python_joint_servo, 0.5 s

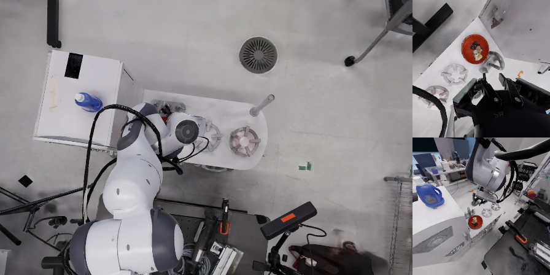R joints 21 57 -8 -100 69 162 -9, 635 132 222, 20 25 -95, 60 73 33, 41. Camera 470 -28 1474, 9 2 -100, 18 -98 0
arm.servo_j([0.358, 0.995, -0.134, -1.749, 1.200, 2.836, -0.154])
arm.gripper.move(0.041)

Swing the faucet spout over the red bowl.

arm.servo_j([0.361, 0.929, -0.150, -1.835, 1.192, 2.834, -0.162])
arm.gripper.move(0.087)
